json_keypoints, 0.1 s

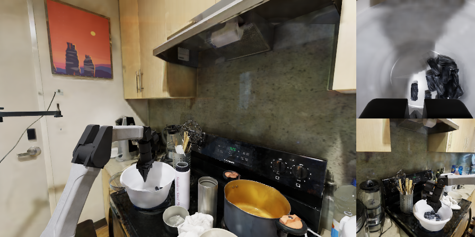R 394 140 125, 18 14 -97, 56 -83 -1, 0. Camera 11 -435 517, 73 67 -12, 67 -74 0
{"arm": {"points": [372.2, 124.2, 241.7, 388.3, 148.7, 124.9, 399.6, 132.2, 124.7]}}

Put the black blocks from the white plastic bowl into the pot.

{"arm": {"points": [366.7, 122.8, 239.7, 374.5, 160.5, 123.0, 404.3, 116.7, 122.9]}}
